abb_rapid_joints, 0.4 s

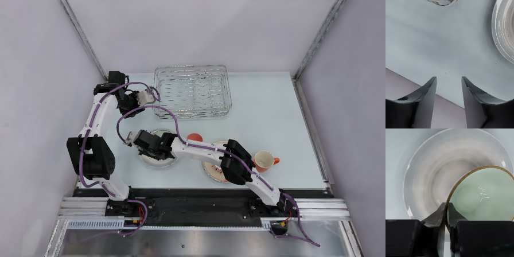R joints 70 133 117 -40 13 -8, 228 204 88, 40 44 -81, 90 -33 27, 4. L joints 1 98 89 -59 13 71, 389 310 176, 39 -22 -89, -89 -34 -30, 37. Camera -176 11 955, 52 2 -86, 1 -100 -2
T_ROB_R: MoveAbsJ [69.9,132.9,117.2,-40.2,12.9,-8.2], vmax, fine, tool0;
T_ROB_R: g_MoveTo 3.9;
T_ROB_L: MoveAbsJ [0.9,97.7,89.2,-58.9,13.0,71.4], vmax, fine, tool0;
T_ROB_L: g_MoveTo 36.7;

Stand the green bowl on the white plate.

T_ROB_R: MoveAbsJ [71.0,133.2,114.1,-34.7,14.8,-9.2], vmax, fine, tool0;
T_ROB_R: g_MoveTo 0.0;
T_ROB_L: g_MoveTo 37.1;
